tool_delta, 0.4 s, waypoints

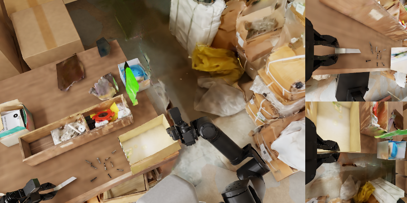R 94 1229 483, -24 85 46, 89 0 46, 3. L -504 1315 181, 47 82 33, 56 1 -83, 21. Camera 2140, 0 88 47, 100 0 0

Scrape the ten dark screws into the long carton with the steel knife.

R480487490500499501497 L507496505500500500479
